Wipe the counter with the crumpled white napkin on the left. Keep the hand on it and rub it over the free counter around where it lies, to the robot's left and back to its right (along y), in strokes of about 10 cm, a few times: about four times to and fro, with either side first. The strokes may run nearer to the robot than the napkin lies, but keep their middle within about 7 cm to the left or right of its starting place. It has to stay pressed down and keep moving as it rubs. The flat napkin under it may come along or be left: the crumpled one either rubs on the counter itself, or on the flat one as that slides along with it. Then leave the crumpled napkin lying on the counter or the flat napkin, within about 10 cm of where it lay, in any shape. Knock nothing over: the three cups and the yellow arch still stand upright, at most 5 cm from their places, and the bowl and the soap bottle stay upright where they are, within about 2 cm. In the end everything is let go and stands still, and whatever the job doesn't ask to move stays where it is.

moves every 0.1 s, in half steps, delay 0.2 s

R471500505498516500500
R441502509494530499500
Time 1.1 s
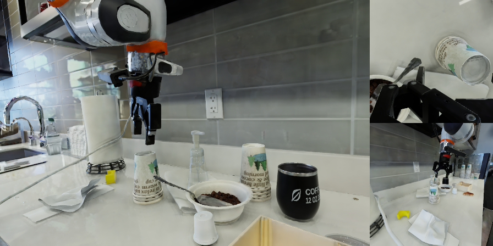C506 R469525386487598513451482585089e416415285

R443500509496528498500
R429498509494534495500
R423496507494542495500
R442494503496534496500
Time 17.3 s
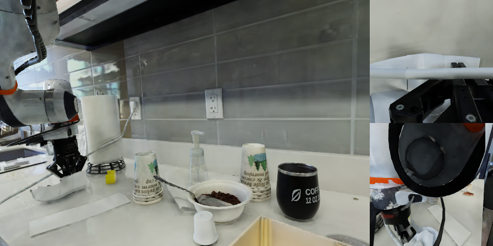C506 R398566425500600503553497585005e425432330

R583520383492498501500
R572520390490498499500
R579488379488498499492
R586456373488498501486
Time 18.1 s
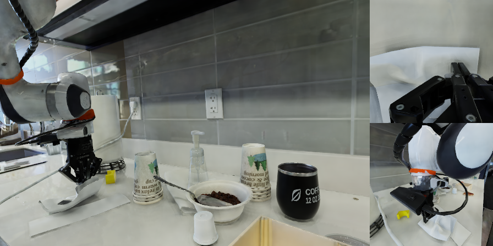C506 R418562407499600501555500584009e425423316

R493448465496496498540
R495478467494496499540
R499490472494496501540
R498490478494496503540
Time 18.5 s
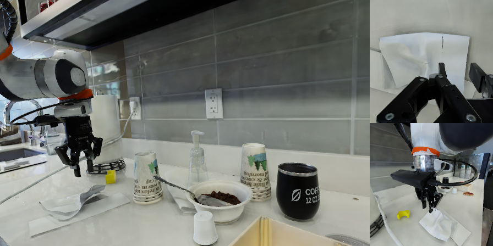C506 R420550405501600502554497584043e419419305

R500486482496498502533
R499486488498498500525
R501488494500498500516
R498494496500500500508
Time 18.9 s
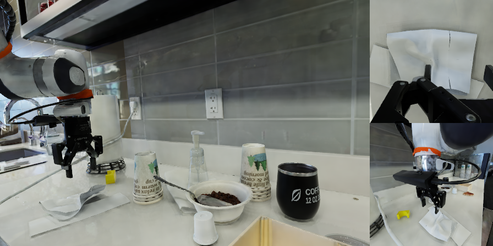C506 R420550403500600500553500585077e418418304

hold
hold
R500504502
R500502504
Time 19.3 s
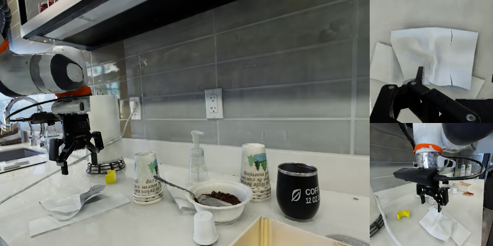C506 R419548402500600500553500585089e417418302

R500502504
R500502504
R500502504
R500502504
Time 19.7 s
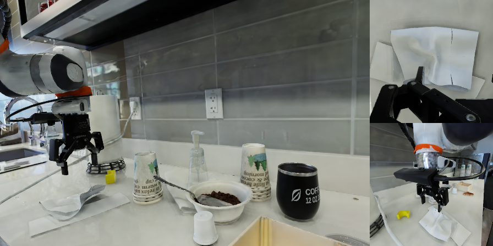C506 R420548402500600500553500585089e417418302

R500502504
R500502504
R500502504
R500502504
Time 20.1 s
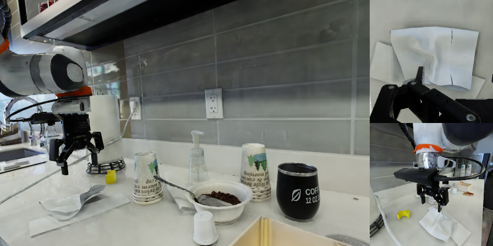C506 R420548402500600500553500585089e417418302

R500502504
R499500506
R499500506
R499500506
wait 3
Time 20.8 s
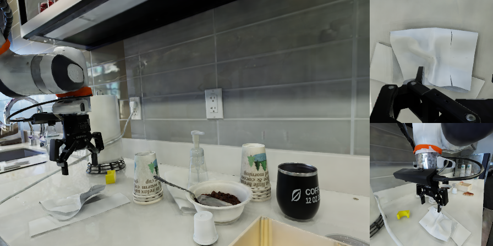C506 R419548402500600500553501585089e417418302

hold
hold
hold
hold
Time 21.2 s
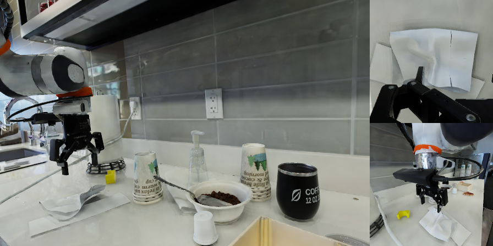C506 R419548402499600499553501585089e418418303

hold
hold
hold
hold
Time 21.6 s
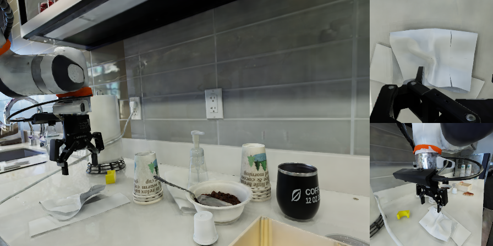C506 R419548402499600499553501585089e418418303

hold
hold
hold
hold
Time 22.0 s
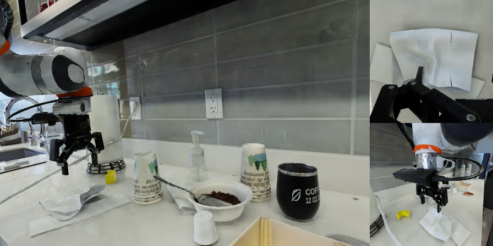C506 R419548402499600500553501585089e418418303

done
